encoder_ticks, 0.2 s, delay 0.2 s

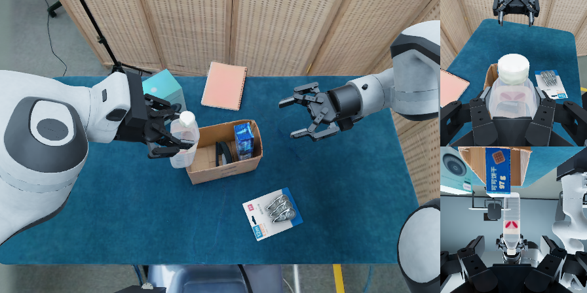R joints -14 27 -5 -103 59 71 -4, 526 -178 297, -28 94 -20, -96 -29 -1, 77. L joints -23 -21 14 -145 -57 133 56, 459 61 340, 21 -72 -66, -95 -30 2, 55. Camera 224 -31 830, 38 2 -92, 6 -100 0
1890,2357,1996,880,2722,2858,1999,77,1782,1806,2206,394,1403,3566,2680,55

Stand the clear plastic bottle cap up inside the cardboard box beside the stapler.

1890,2357,1996,880,2722,2858,1999,76,1757,1860,2250,427,1292,3539,2782,15
